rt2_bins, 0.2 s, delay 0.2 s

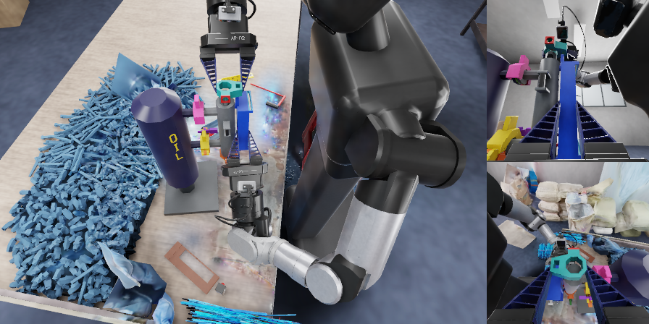R 287 6 463, -1 86 -51, 100 4 3, 56. L 256 31 327, 2 -70 71, -100 -3 0, 28. Camera 278 469 887, -3 -53 -85, -100 5 0

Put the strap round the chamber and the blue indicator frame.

0 128 128 126 128 128 128 218 128 128 128 128 128 128 255
